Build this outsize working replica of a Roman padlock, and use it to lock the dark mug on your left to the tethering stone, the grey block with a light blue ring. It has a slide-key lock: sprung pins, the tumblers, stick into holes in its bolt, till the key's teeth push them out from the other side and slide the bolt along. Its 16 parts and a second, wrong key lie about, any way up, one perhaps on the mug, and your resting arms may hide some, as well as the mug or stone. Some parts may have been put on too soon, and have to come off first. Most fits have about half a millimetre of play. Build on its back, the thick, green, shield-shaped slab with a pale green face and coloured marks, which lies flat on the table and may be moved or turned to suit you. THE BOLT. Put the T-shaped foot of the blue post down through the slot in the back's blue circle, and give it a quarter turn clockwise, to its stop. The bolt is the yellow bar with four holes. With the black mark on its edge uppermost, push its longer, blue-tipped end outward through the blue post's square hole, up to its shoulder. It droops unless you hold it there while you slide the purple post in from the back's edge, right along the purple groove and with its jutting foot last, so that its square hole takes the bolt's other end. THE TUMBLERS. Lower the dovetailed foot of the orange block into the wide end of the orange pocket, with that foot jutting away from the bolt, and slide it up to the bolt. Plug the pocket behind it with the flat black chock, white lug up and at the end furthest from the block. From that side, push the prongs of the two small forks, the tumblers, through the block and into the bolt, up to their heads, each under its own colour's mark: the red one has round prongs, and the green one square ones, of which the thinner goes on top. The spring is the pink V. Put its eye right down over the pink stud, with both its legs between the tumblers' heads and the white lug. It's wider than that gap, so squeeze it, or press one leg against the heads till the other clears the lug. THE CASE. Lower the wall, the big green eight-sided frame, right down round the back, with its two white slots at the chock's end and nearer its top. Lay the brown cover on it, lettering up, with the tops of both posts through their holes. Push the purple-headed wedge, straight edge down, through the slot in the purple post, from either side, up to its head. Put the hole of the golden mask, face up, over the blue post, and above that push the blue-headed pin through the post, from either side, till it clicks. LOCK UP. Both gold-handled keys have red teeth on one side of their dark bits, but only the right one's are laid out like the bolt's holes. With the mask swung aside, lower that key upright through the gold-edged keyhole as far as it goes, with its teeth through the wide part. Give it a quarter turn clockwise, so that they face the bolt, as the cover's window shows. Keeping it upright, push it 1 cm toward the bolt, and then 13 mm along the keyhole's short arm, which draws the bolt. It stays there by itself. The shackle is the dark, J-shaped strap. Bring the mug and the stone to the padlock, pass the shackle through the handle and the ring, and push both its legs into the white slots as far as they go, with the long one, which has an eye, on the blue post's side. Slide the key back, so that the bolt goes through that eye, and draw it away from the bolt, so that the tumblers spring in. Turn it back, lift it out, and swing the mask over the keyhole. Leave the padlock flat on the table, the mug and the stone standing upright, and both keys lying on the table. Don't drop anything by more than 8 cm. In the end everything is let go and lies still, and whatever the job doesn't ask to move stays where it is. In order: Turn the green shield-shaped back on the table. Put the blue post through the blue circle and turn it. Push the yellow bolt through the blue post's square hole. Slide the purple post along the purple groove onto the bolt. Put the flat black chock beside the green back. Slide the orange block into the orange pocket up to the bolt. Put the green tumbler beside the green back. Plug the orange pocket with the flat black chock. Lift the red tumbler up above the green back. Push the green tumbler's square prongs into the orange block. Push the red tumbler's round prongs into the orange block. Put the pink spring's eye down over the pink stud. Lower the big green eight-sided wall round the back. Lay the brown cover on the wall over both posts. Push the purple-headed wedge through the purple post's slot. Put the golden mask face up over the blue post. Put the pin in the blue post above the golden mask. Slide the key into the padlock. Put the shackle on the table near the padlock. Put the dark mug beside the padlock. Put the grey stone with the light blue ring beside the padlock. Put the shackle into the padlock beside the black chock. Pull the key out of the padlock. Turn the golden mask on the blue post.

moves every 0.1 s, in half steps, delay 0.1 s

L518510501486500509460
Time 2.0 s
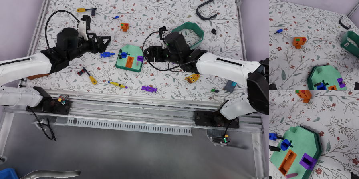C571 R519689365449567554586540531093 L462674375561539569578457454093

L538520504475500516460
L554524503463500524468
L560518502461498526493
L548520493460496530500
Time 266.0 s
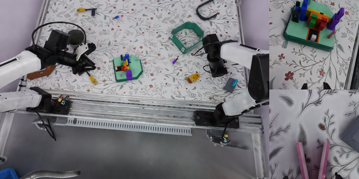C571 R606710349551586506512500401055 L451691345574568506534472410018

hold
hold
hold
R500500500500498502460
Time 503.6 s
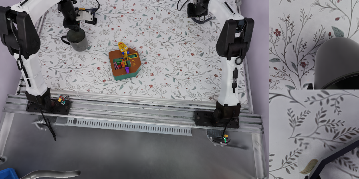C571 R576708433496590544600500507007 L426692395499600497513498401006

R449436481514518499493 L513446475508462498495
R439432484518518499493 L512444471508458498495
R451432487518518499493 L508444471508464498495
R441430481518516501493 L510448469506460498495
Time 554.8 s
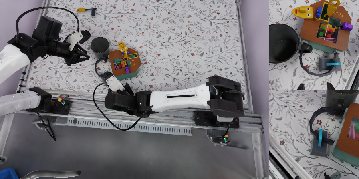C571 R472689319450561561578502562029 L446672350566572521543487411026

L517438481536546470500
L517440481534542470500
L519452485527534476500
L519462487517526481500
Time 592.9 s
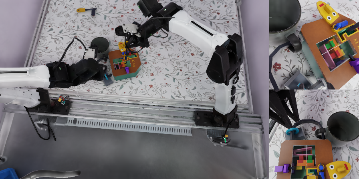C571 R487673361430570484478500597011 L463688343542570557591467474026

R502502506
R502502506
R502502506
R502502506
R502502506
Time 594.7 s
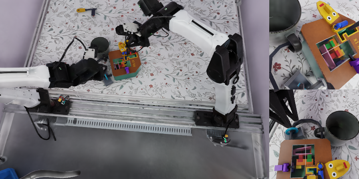C571 R488672361430570485479500598011 L463688343542570557591467474026

R502452504504496494490
R508448504503494490490
R530492498508498473490
R548542493510504459490
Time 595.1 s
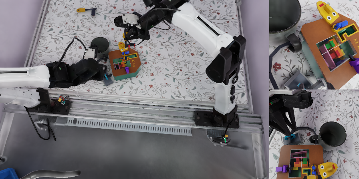C571 R487657364428569490478492597011 L463688343542570557591467474026

R568586492513510447490
R576590494519514445490
R582576493525512448490
R580556495531512452490
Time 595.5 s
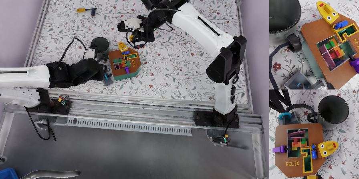C571 R498670364448585498484493599011 L463688343542570557591467474026

R580548499535510456490
R580552505539510456490
R583558507539510456490
R583558509539508456490
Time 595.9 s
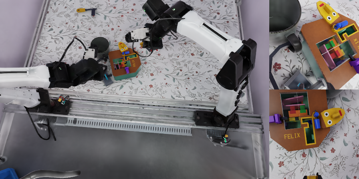C571 R511677362467594513488483598011 L463688343542570557591467474026

R557542511532504468490
R559538511532504468490
R563538510532504468490
R558536503528504470490
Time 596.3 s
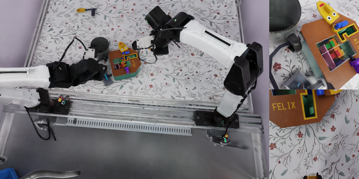C571 R521683362483595525489473596011 L463688343542570557591467474026

R566538500528504468490
R568536502532504468490
R564536498528502470490
R572536496530502468490
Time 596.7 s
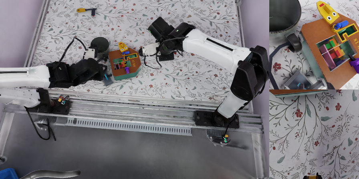C571 R531689361498594535487465593011 L463688343542570557591467474026

R574532500532504468490
R560526498526502472490
R556524499526502472490
R552522501527502474490
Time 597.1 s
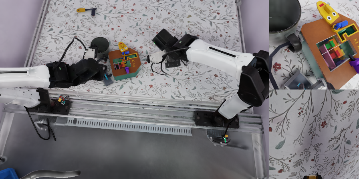C571 R540693360509589544485457589011 L463688343542570557591467474026

R558528495525502475490
R558528493523502475490
R540514500519500481490
R530516500517498483490
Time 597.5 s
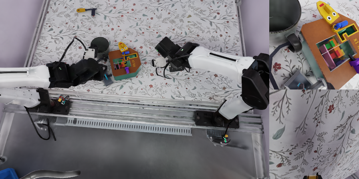C571 R548697358518585550483452586011 L463688343542570557591467474026

R526518500515498485490
R524520497513498485490
R520522497509498485490
R514520499507498488490
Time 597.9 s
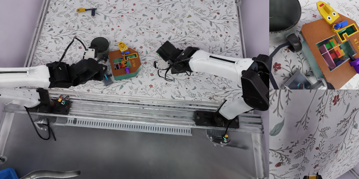C571 R550699358520582554482449584011 L463688343542570557591467474026

R512522499507498490490
R514530495505498488490
R514534493503496488490
R512534495503496488490
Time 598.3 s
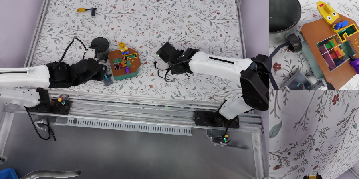C571 R550700358520581555482447583011 L463688343542570557591467474026

R512532495501498488490
R512528495501498486490
R514526493501498486490
R514524493501498486490
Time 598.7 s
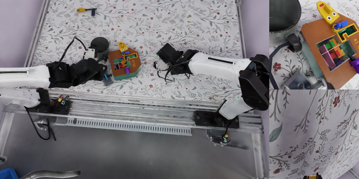C571 R550701359519581556483447583011 L463688343542570557591467474026

R514524493501498486490
R515524491499498486490
R515522491499498486490
R512512495499498490490
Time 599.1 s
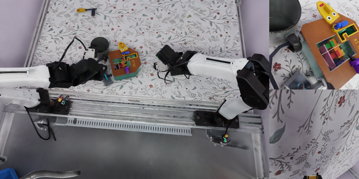C571 R551704358522580556480448583011 L463688343542570557591467474026

R506502500
hold
hold
hold
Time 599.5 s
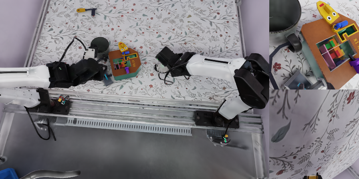C571 R552704358524579557479447582011 L463688343542570557591467474026

hold
R498504500
R498506500
R500508500
R502510502
R502512500
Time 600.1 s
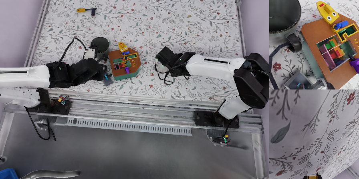C571 R551705358523579557478447582011 L463688343542570557591467474026

R500512502
R500512502
R500510502
R500508500
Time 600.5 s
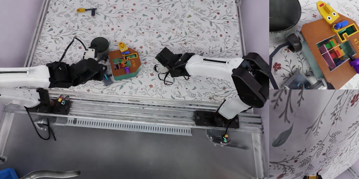C571 R551706358523579557478447582011 L463688343542570557591467474026

R502506500
R500504500
R502504500
hold
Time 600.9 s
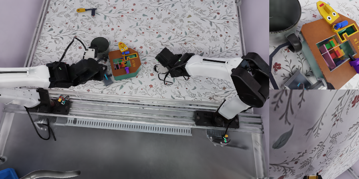C571 R551706358523579557478447582011 L463688343542570557591467474026

R500502500
R498500498500498502490
R498500498500498502531
R498498498500498502531
R496496500500500502527
R496496500
R496496500
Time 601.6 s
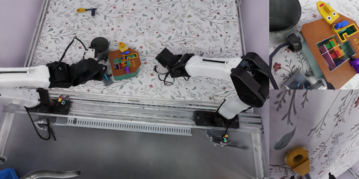C571 R552707358523579557478448582040 L463688343542570557591467474026

R496496500
R496496500
R496496500
R496496500
R496496500
R496496500
R496496500
R496496500
R496496500
R496496500
R496496500
R496496500
R496496500
R498496500
hold
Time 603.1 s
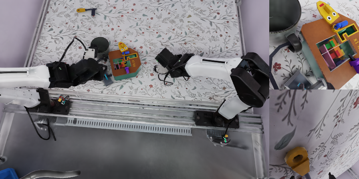C571 R551706358523579557478447582040 L463688343542570557591467474026

hold
hold
R496490496 L513492517499506512474
R493484490 L526484537497512524474
R491472483 L543476556494520536485
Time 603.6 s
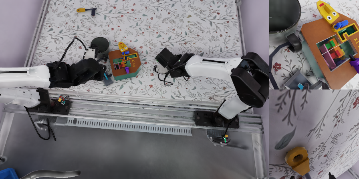C571 R551706357523579557478448582040 L464688345540572557592471473000

R491466477 L550470567490526541500
R494460470 L542480568485534543500
R498458468 L534490564481538547500
R505472476 L522504559479538543500
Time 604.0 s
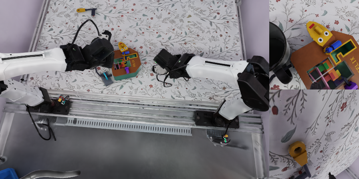C571 R547700354520579558478446581040 L473683359531580551593486466000

R509484485 L517510553476538541500
R514498495500502494500 L507516544476536533500
R512502499 L504518538476534529500
R508500502 L500520528479528521500
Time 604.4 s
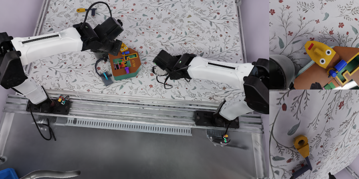C571 R547698352520580557478447582040 L476684369523589540589497455000

R508500502 L501522522481526517500
R508500502 L501528514485520513500
R506500502 L503528510486516509500
R506500502 L502524506490512505500
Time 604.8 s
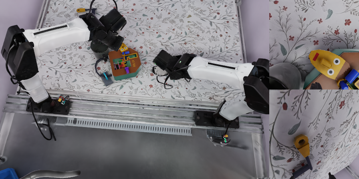C571 R548698352521580557478447582040 L476689374519593533585501447000

R506500502 L504520500492510502500
R504502502 L506514498494508500500
R504502500 L508516498496506498500
R504504500 L508514498496504498500
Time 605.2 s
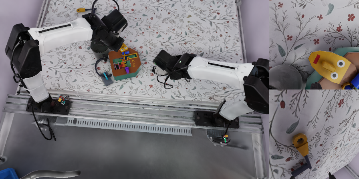C571 R548697352522579558478446582040 L476691374518594531583502445000

R504504500 L508518498
R502504498 L506524496
R502504498 L504528496
R502504498 L502526494
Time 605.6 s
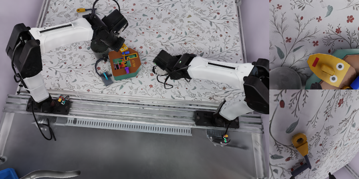C571 R548697352522579558478446582040 L477692374519593531583502445000

R504504498 L502522494494502500500
R504504498 L502518494
R502504498 L502516494
L502514494
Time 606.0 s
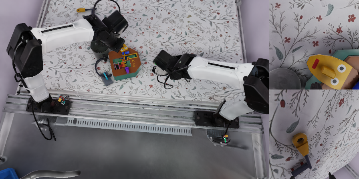C571 R548698352522579557478447582040 L477693374519593531583502445000

L502514492
L500512494
L500510494
L500506496
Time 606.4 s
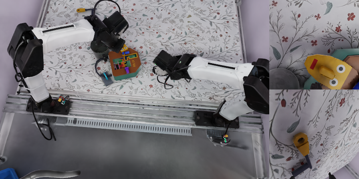C571 R548698352522579557478447582040 L477695374519594529583500444000

hold
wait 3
L502500506
L507500512
L517498517500506500500
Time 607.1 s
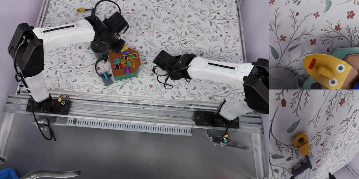C571 R548698352522579557478447582040 L477696373519594528583500444000

L529494520502514498500
L535486522502520496500
L533486516502524498500
L535486510502528498500
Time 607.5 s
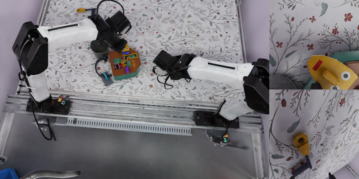C571 R548698352522579557478447582040 L480696376521594527578500438000

L534486504500530498500
L534486500500530498500
L534482498500530498500
L534480496502528498500
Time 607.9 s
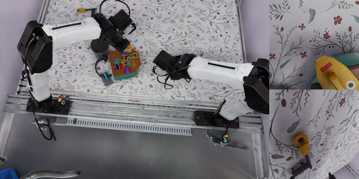C571 R548698352522579557478447582040 L484697376524594523570500428000

L536480494502530498500
L535480490500530498500
L533482488500530498500
L533482484500530498500
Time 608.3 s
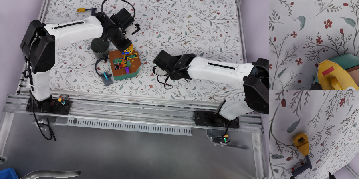C571 R548698352522579557478447582040 L487697376527594520560501420000

L531482480500528498500
L529482480500524498500
L529480480500522498500
L529482476498524496500
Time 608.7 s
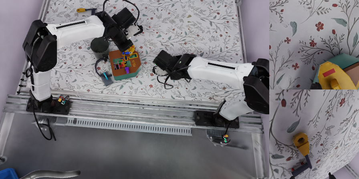C571 R548698352522579557478447582040 L489697376528594519553502415000

L528484472498522496500
L526486472496520496500
L526486472496518498500
L524486473494516496500
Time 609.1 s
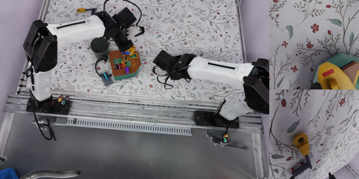C571 R548698352522579557478447582040 L490696375529594518547502412000

L523486475496512496500
L517486481496508498500
L513486487498506498500
L511486487
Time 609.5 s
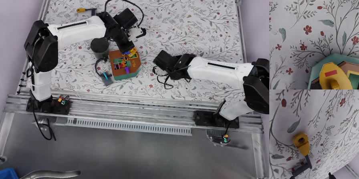C571 R548698352522579557478447582040 L491697373530594516544501410000

L511486487
L511486489
L510488495
L504492500
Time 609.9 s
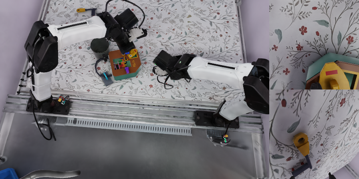C571 R548698352522579557478447582040 L493695372531594514541500409000

hold
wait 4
L502500498500506500500
L506500492500512500500
L509500485500516500500
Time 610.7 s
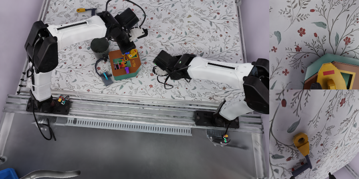C571 R548698352522579557478447582040 L493695371532594514540500408000

L509500483500518500500
L511500481500520500500
L511500477500520500500
L509500479500518500500
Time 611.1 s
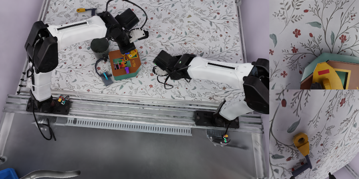C571 R548698352522579557478447582040 L494695370533594511532500405000

L509500481500516500500
L505500486500510500500
L503500490498508500500
L504500492
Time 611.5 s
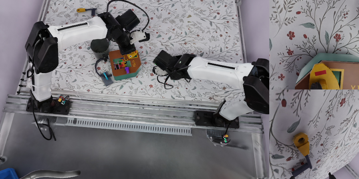C571 R548698352522579557478447582040 L495695368533594510527501404000

L502500492
L504500494
L504500496
L504500496
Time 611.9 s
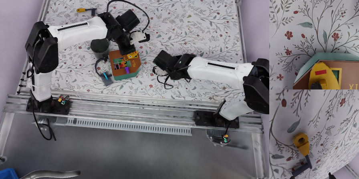C571 R548698352522579557478447582040 L495695368533594509526500403000

hold
hold
hold
hold
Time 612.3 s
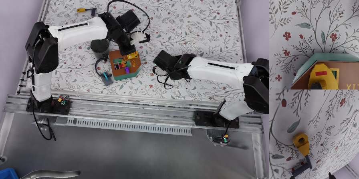C571 R548698352522579557478447582040 L495695367533594508525500403000

hold
L500500498502502500500
L502500494502506500500
L502500492502510500500
L501500490500512500500
L499500490500512500500
L499500490500510500500
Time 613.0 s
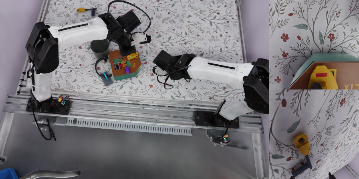C571 R548698352522579557478447582040 L496695366534594507521500402000

L500500492500508500500
L498500492
L498500494
L496500496
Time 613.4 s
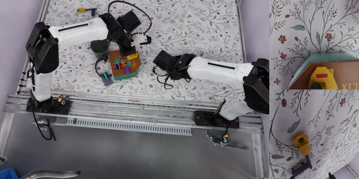C571 R548698352522579557478447582040 L496695366534594507518500402000

L496500496
L496500496
L496500496
L496500496
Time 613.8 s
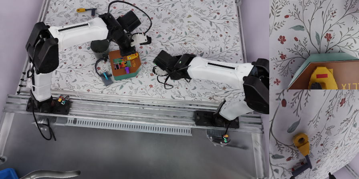C571 R548698352522579557478447582040 L496695365534594506517500402000

L496500496
L496500496
L496500498
L496500496
L496500498
hold
L500496500
L500496500
L500496500
L500496500
L500496500
L500496500
L500496500
hold
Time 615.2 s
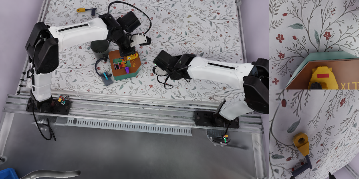C571 R548698352522579557478447582040 L495695365534594506517500402000

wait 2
L499492510
L495484520
L495476520
L499468518
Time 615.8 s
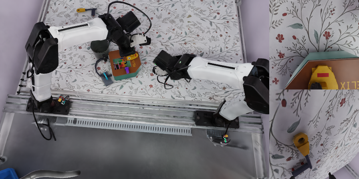C571 R548698352522579557478447582040 L495695365533594505516500401000

L501464520
L501462522
L499462522
L499464522
